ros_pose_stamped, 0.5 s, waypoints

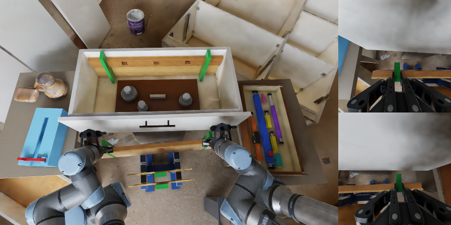R 352 -220 615, 40 5 -91, 12 -99 0, 18. L 283 312 614, 30 4 -95, 13 -99 0, 18. Camera 148 6 1476, 37 -1 -93, 4 -100 2
right_pose: {position: {x: 0.3523, y: -0.2199, z: 0.6147}, orientation: {x: -0.977, y: -0.060, z: -0.206, w: 0.014}}
right_gripper: {position: 0.0175}
left_pose: {position: {x: 0.2829, y: 0.3116, z: 0.6142}, orientation: {x: -0.986, y: -0.065, z: -0.154, w: 0.008}}
left_gripper: {position: 0.0176}

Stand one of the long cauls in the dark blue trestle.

right_pose: {position: {x: 0.3523, y: -0.2198, z: 0.6042}, orientation: {x: -0.977, y: -0.060, z: -0.206, w: 0.013}}
right_gripper: {position: 0.0004}
left_pose: {position: {x: 0.2830, y: 0.3117, z: 0.6045}, orientation: {x: -0.986, y: -0.065, z: -0.154, w: 0.009}}
left_gripper: {position: 0.0000}
